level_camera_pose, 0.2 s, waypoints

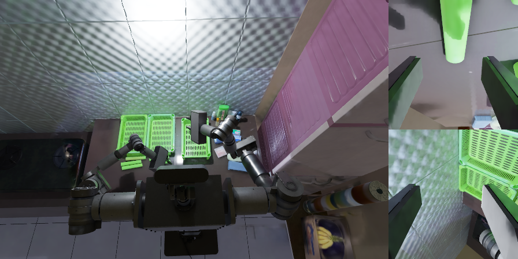R -33 990 556, -45 68 58, -1 65 -76, 40. L -163 1354 433, 49 87 -11, 20 1 98, 38. Camera 1419, 0 89 46, 100 0 0
R492748389455568558499565424040 L459839358549587489520501598038

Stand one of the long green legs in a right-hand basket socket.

R491747389
